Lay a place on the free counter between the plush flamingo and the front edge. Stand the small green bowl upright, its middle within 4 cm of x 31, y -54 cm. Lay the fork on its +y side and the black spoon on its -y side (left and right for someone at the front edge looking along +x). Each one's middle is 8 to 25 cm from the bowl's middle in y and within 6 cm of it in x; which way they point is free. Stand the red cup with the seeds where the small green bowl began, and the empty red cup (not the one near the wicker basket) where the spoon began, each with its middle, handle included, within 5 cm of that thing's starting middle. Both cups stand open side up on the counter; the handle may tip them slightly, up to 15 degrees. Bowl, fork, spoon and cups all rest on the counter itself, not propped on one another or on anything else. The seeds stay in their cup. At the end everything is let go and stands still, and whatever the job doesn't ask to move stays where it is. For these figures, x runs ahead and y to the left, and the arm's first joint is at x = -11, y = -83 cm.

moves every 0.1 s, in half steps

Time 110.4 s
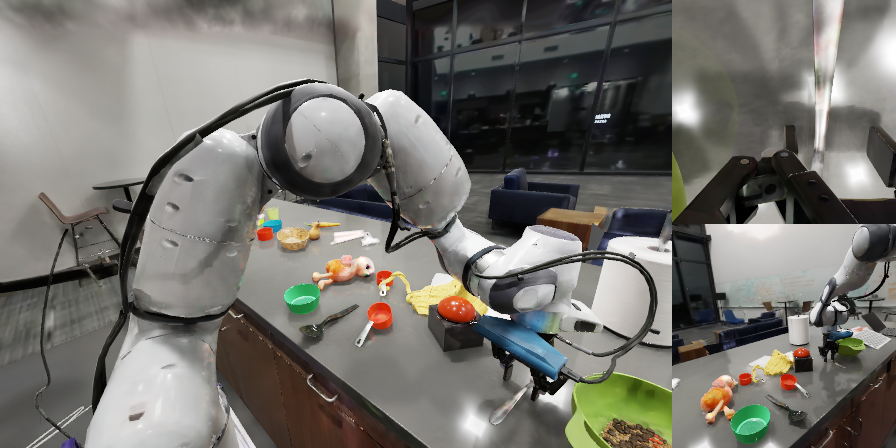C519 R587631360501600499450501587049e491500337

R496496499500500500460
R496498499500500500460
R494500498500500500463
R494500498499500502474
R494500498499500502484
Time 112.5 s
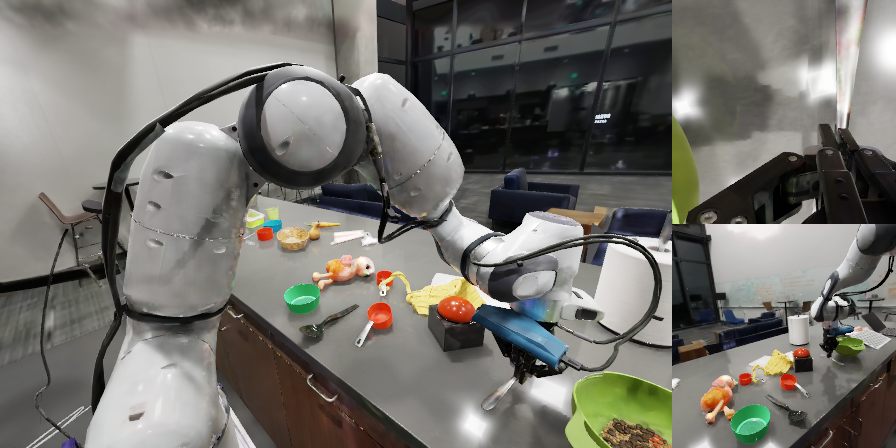C519 R586625360502600500450501587007e488496335

R456420476
R463448480
R474474485
R485494490
R493502493
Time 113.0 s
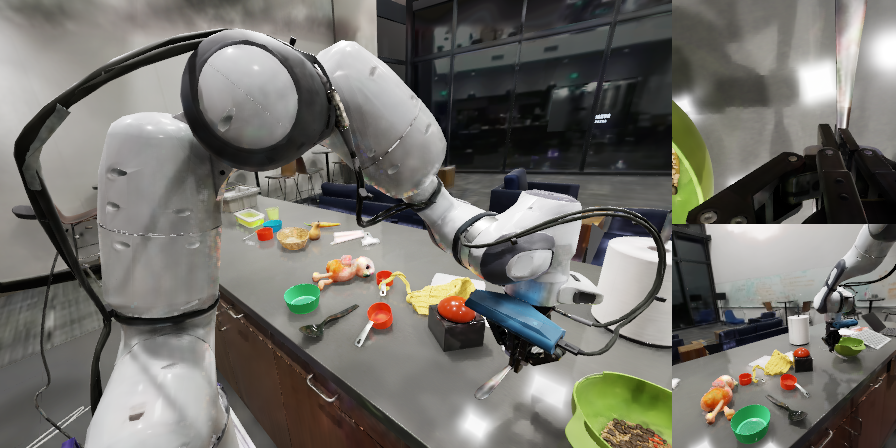C519 R581615358502600501449500586007e479491331

R497502493
hold
hold
hold
R503498502
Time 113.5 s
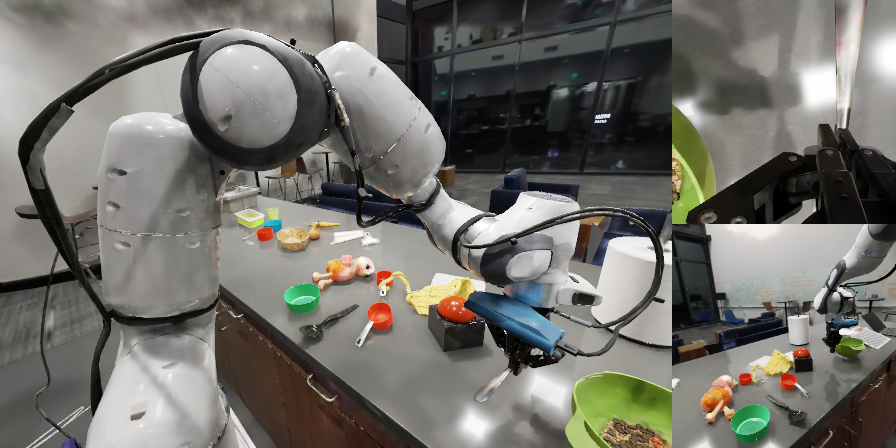C519 R580615357501600499449501586007e479491331

R503498502
R504498501
R504498501
R504498501
R503500502
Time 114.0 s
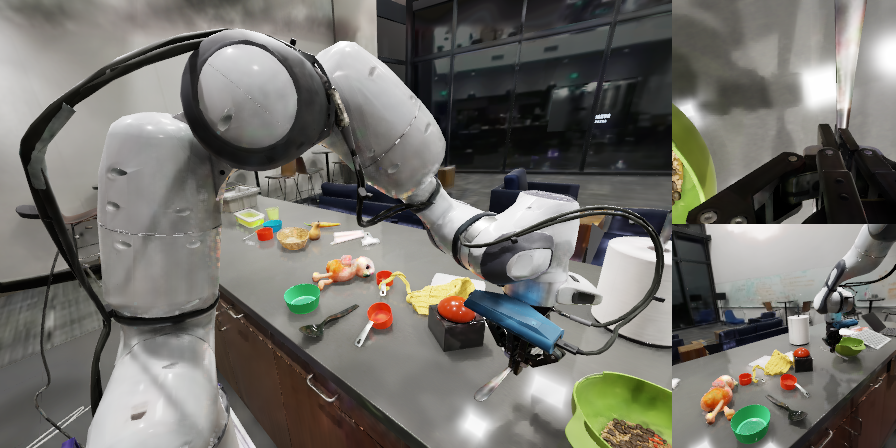C519 R580615357501600499450501587007e479490331

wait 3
R478496505
R455488507499498502493
R429480511500496500493
R405470510500494500493
R391464510501494498493
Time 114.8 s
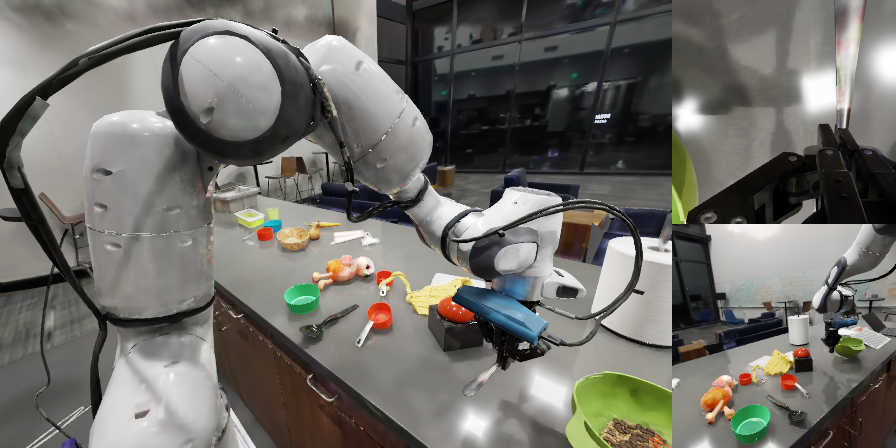C519 R574613359500600498448502586007e475488331

R409470505
R406470505
R402474508503496499493
R394474512503494499493
R411478511
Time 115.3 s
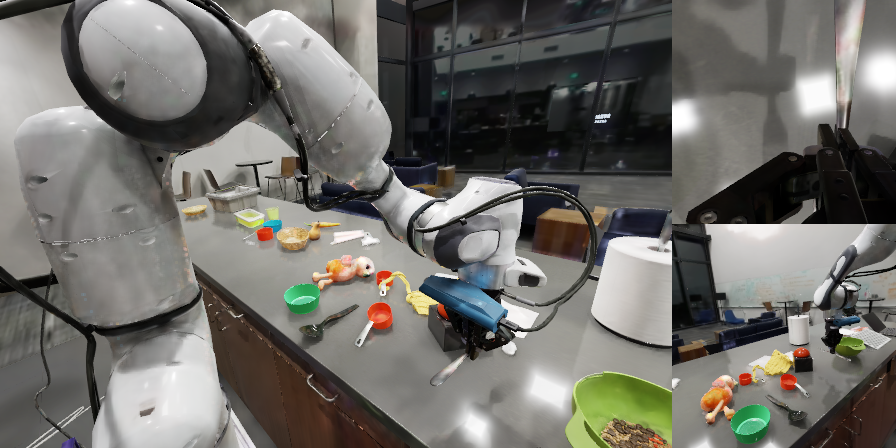C519 R559608362499600498446501584007e463484326

R411480519
R407482525502496497493
R400484533502494497493
R416488526501494498493
R420492534
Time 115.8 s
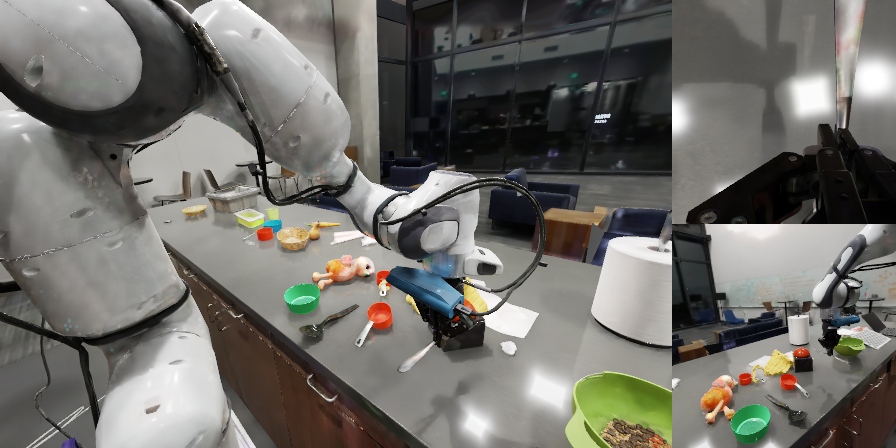C519 R545605368500600499444501583007e453482322

R422494540501496498493
R418498549501494498493
R432500539
R431500543
R431502548502496497493
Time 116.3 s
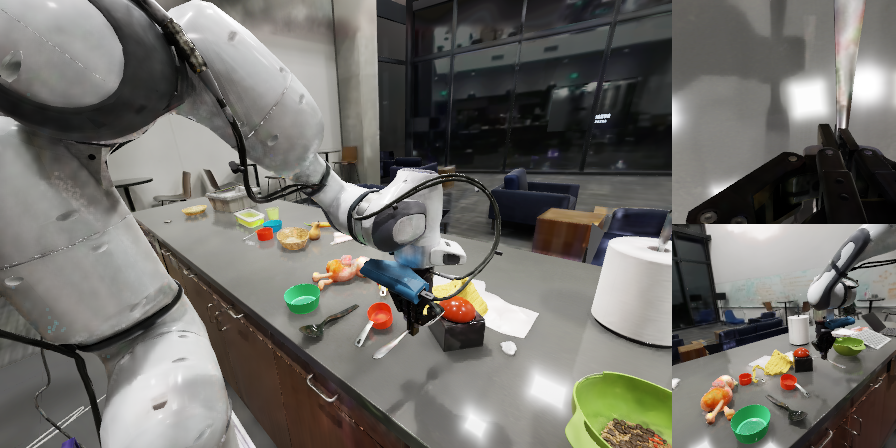C519 R535605376500600498441502581007e448481321

R425502556
R436502547
R435502548504496498493
R434504550506496499493
R427506560506496499493
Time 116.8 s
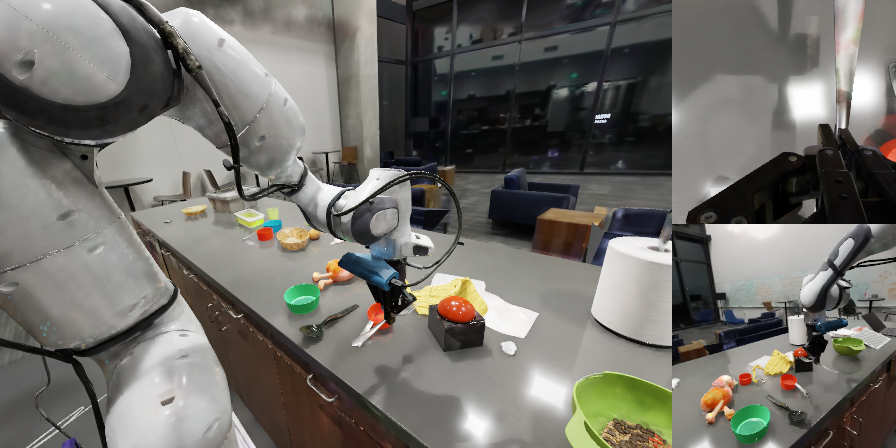C519 R524605386500600496439503579007e445481321

R439506549506498499493
R438506551506498499493
R435506553507498497493
R429506561507498497493
R441506550507498497493
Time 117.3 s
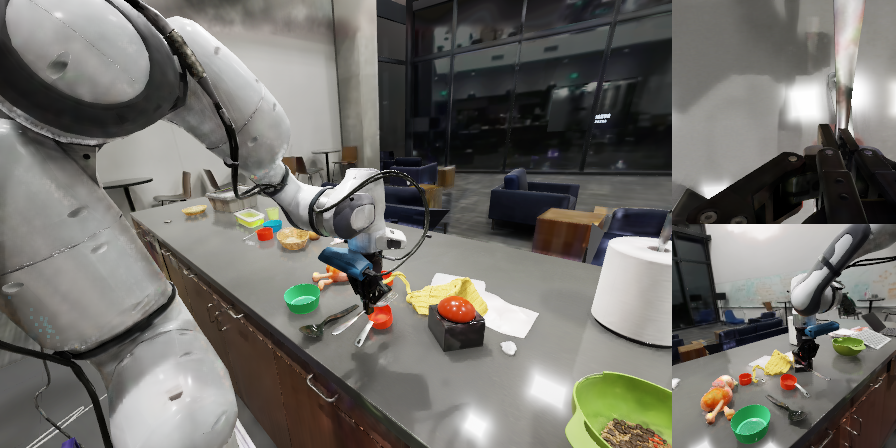C519 R511606398500600496436503577007e443481322

R440508552508498498493
R441508554508498498493
R434510562507498500493
R446510553507498500493
R446512558507498500493
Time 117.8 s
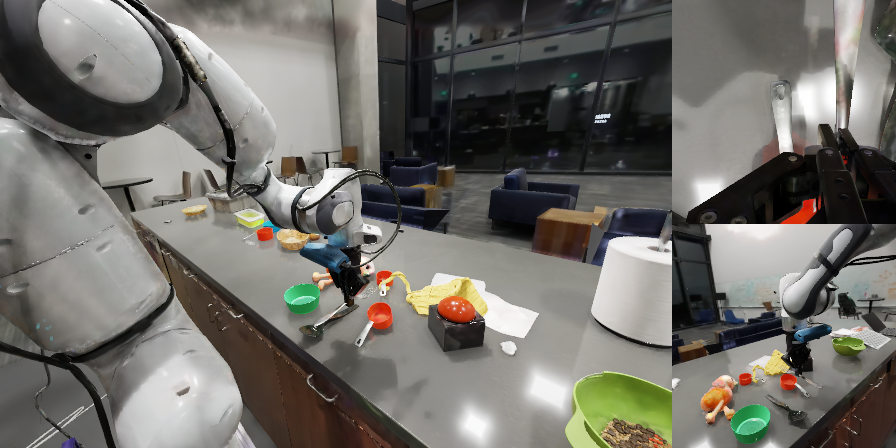C519 R501606406501600496434503575007e442481323

R446512565507498500493
R438514574507498500493
R449514564506498502493
R446514568506498502493
R447514570506498502493
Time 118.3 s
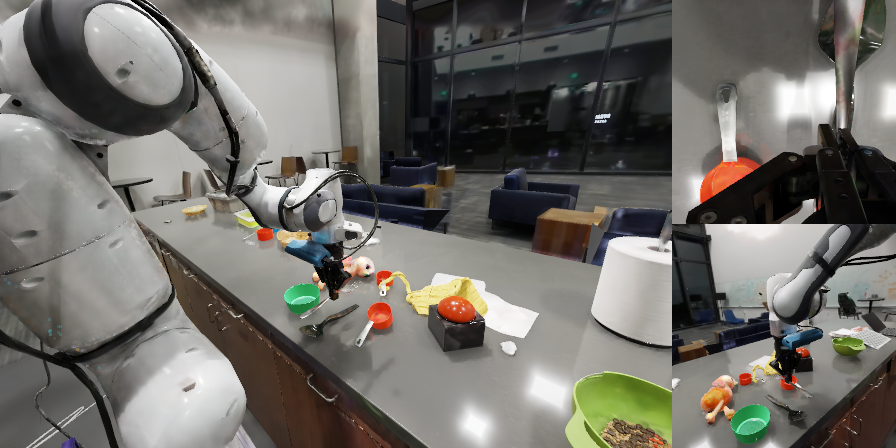C519 R490607416502600497432504573007e442481326

R439514579506498502493
R450514565506498502493
R448514569506498502493
R447514570506496502493
R440514578504496501493
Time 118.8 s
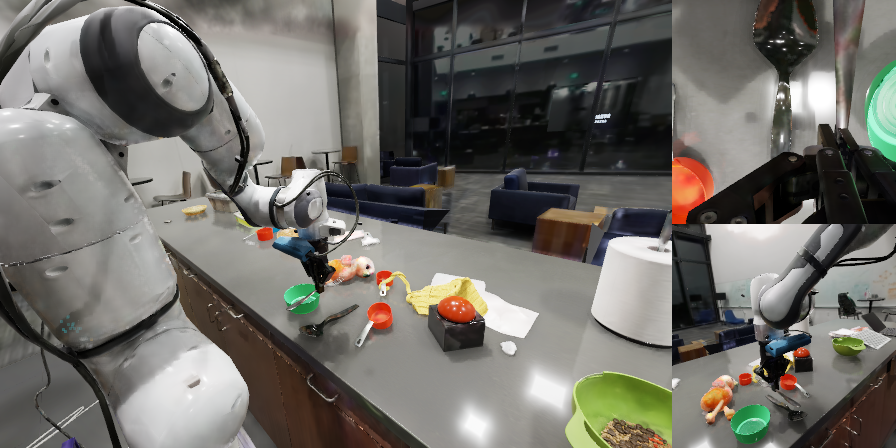C519 R479608427501600497431503572007e444482331

R453514565
R449516567
R448516569504496501493
R441516576503494502493
R450514565503496502493
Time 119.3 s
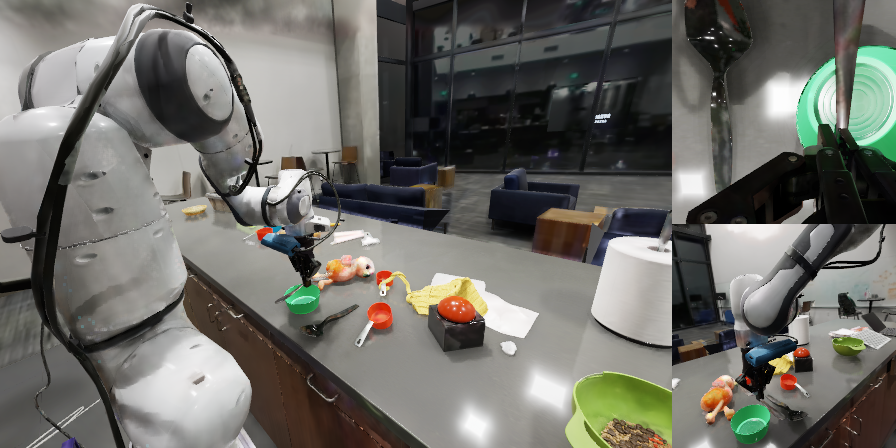C519 R468609438502600498429503570007e446483337

R449514567503496502493
R445514569
R436514576502496501493
R447514563
R444516564501496503493
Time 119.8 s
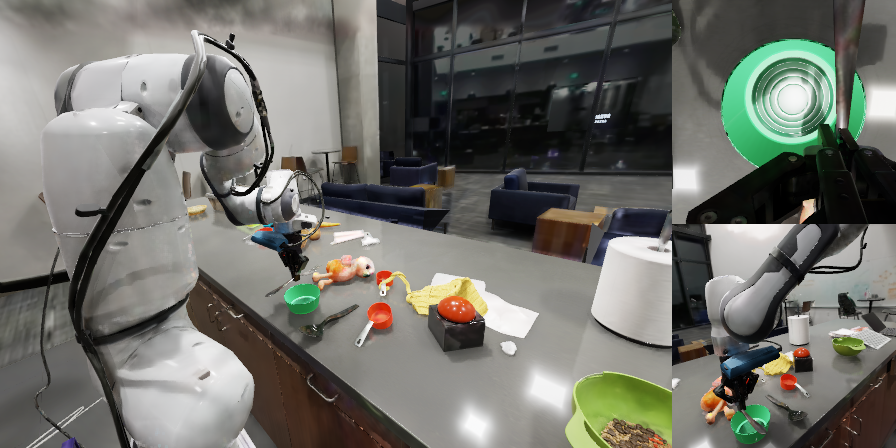C519 R459610448502600499427502569007e449485344

R441516564501494503493
R435516570501494503493
R446514558
R448530554
R449546553498496503493
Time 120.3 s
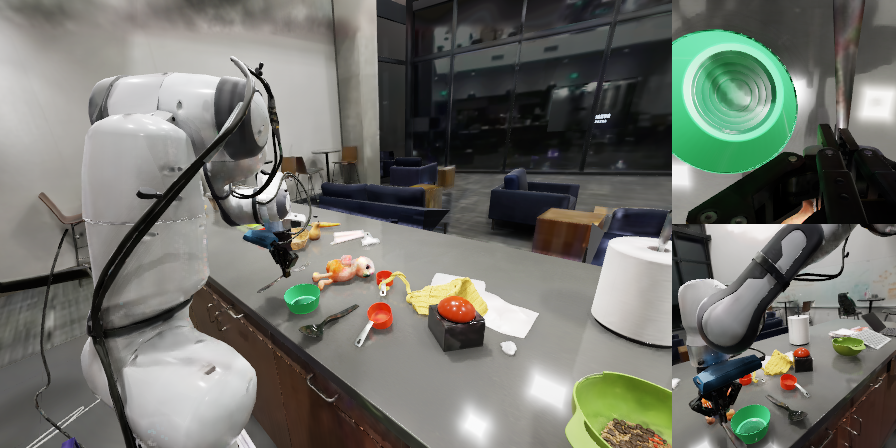C519 R449612459502600500425502566007e451489353

R448556554
R460548543
R471550534
R483550527
R489548521
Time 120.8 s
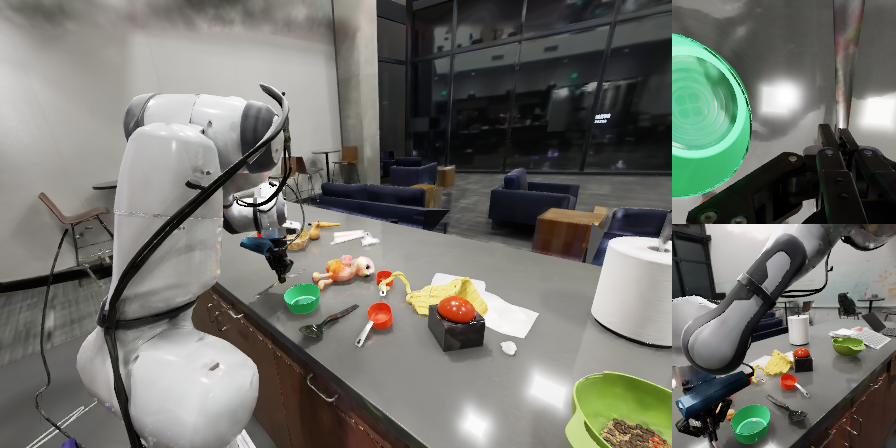C519 R443621463502600497424503565007e453494361

R489546521
R489540521
R490530520
R491524518506498502493
R492522516506498502493
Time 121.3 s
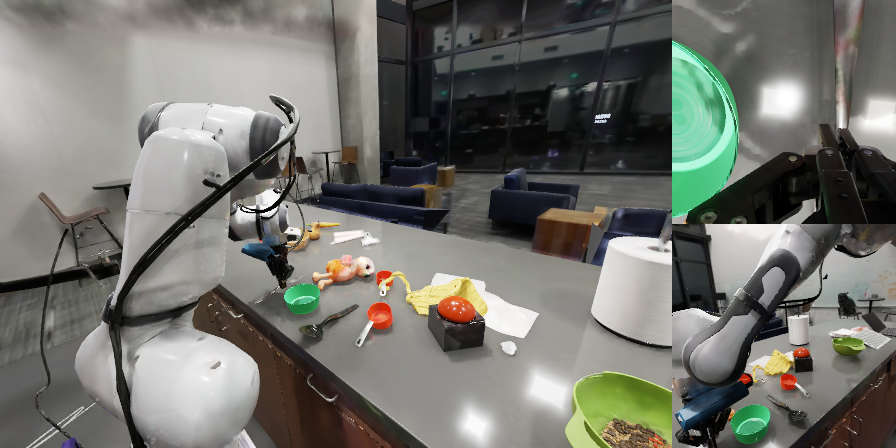C519 R443626464502600497424504565007e455497365

R491524513506498502493
R491526513
R492522512
R492518512
R492514512
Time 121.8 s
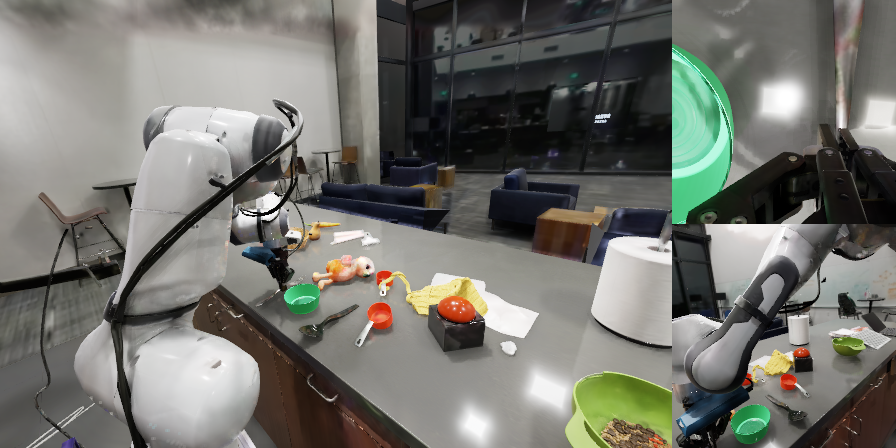C519 R443629464502600497424504565007e455498367

R492510512
R492508512
R492508512
R492508512
R495508508
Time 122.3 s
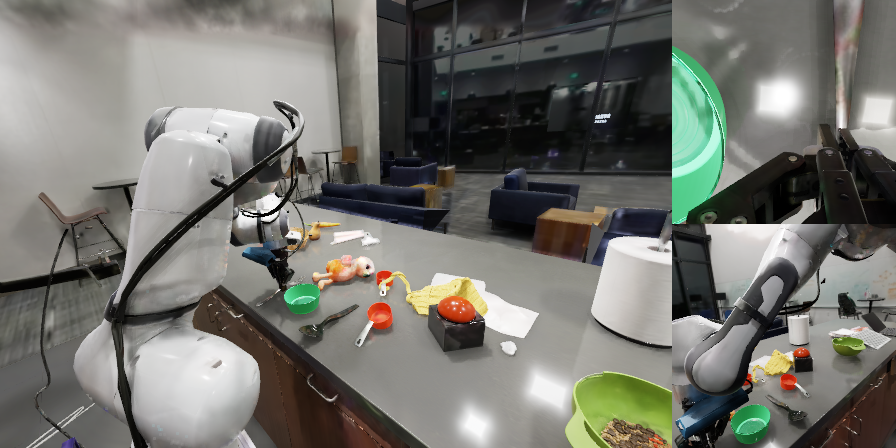C519 R442630465502600499424502565007e455499367

R495506504
hold
hold
hold
hold
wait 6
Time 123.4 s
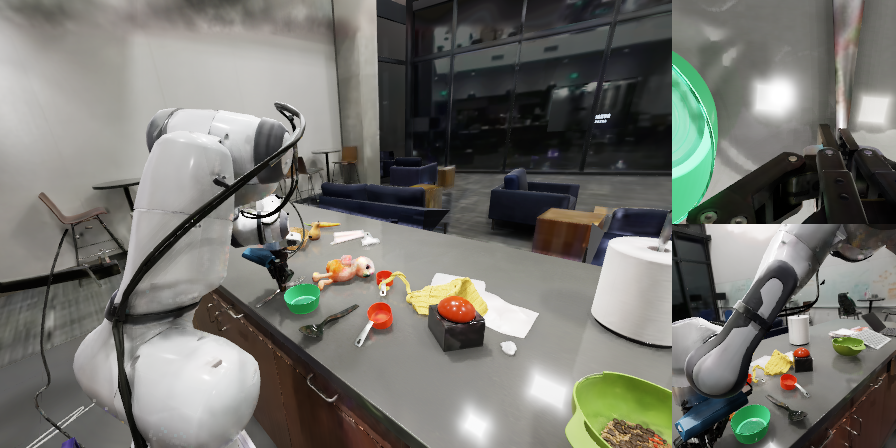C519 R441631466501600499424501565007e455499368

R501498498500500500528
R501498498500500500528
R501498498500500500528
R501498498500500500523
R501498498500500500513
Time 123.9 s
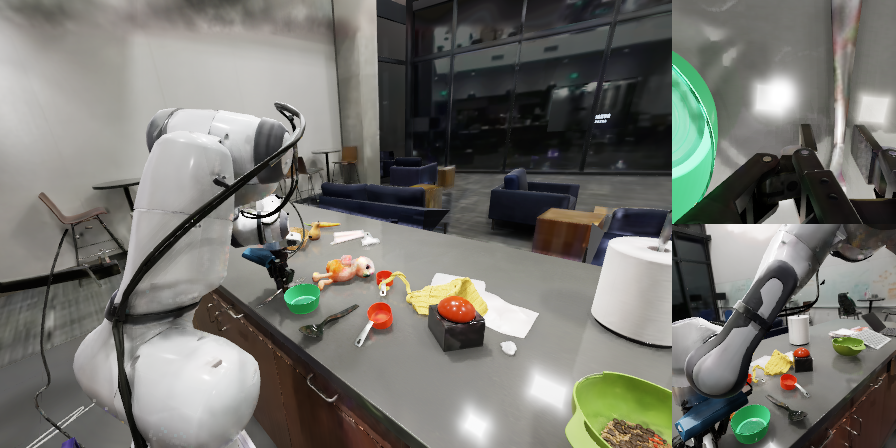C519 R442631466501600499424501565033e455499368

hold
hold
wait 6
R501480498
R501460498
R499422497499500502540
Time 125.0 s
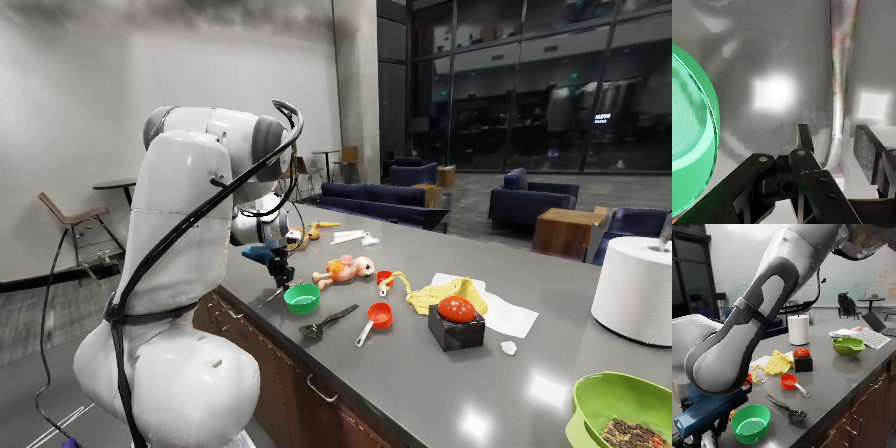C519 R442628467502600501424501565036e454498366

R497394493497500501540
R495372490496500502540
R494362491496498502540
R493380493495496504530
R494402494495496504520
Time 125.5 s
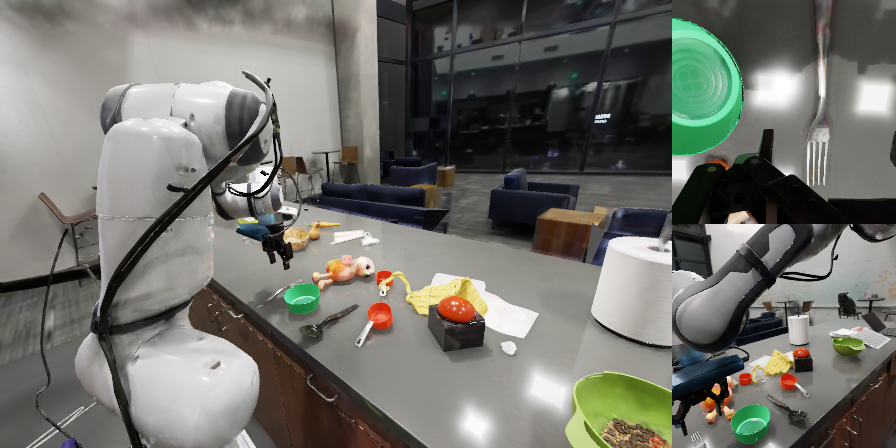C519 R443606466503600502425501567082e450491356

R493442496494494506510
R492474497494494506500
R491494499493496507500
R490500501493496507500
R492500502493496507500
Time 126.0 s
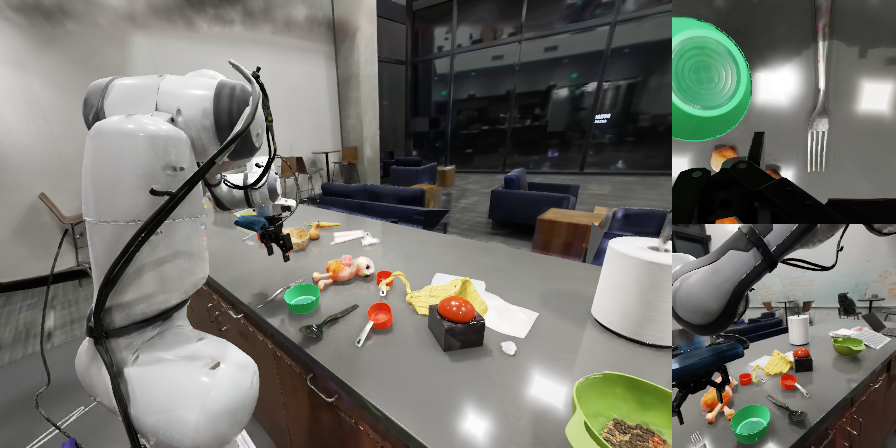C519 R443601465504600502425502566088e449489353

R491500503493496507500
R491500506494496506500
R495502508
R495504508
R497504505
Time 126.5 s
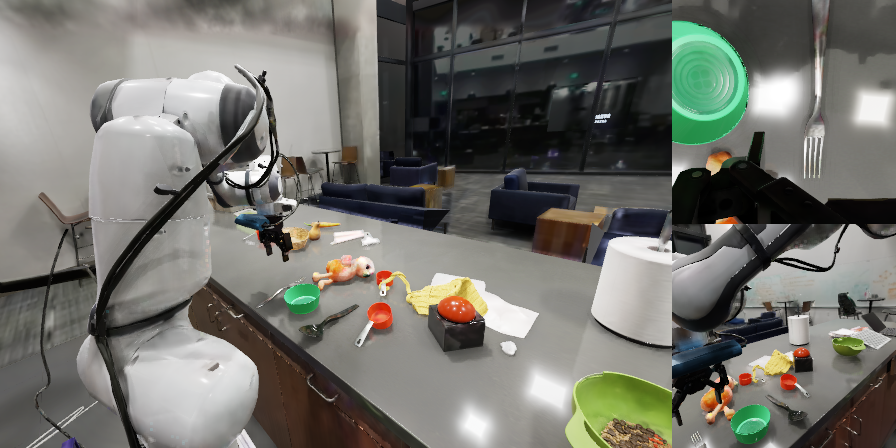C519 R442601466501600499424502565088e450490354

hold
hold
hold
R501496498
hold
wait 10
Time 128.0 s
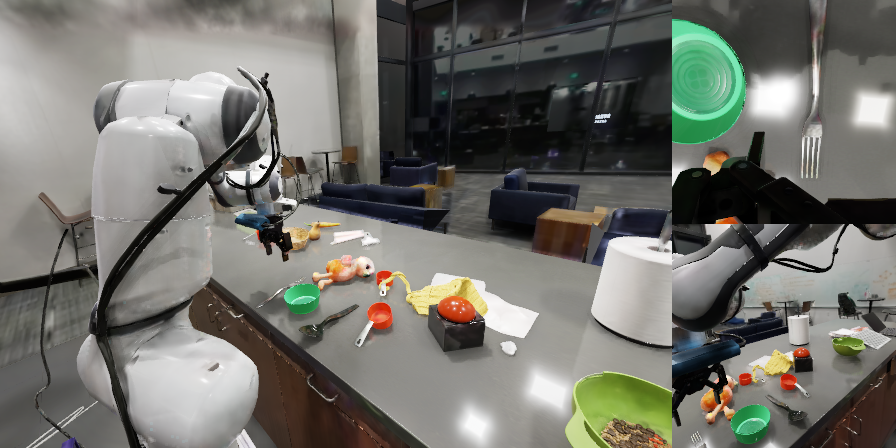C519 R441600466501600499424501565088e450490355

hold
hold
R501502498
R501502498
R501502498
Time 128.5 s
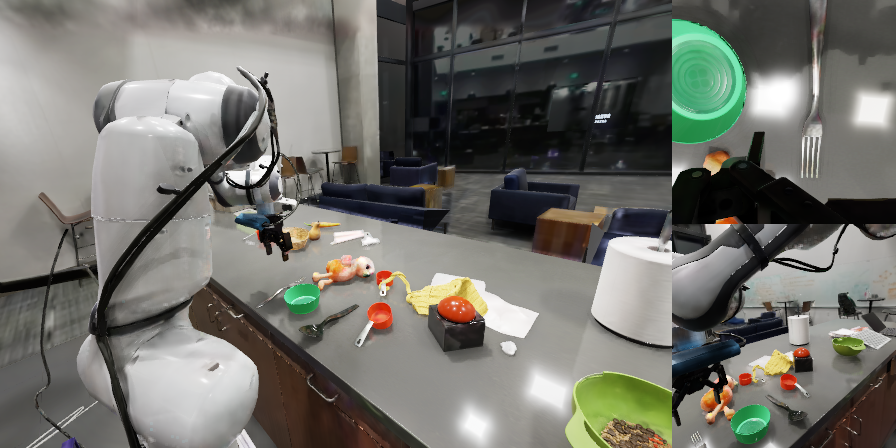C519 R442600466501600499424501565088e450490355

done
